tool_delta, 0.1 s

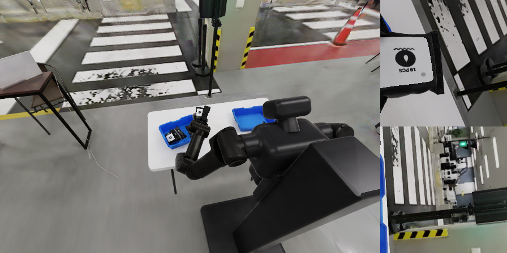R 564 862 834, -27 1 96, 96 11 27, 104. L 73 933 940, -3 50 87, 95 29 -13, 66. Camera 1059, 0 75 67, 100 0 0

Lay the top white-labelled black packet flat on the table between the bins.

L533532520510481491484
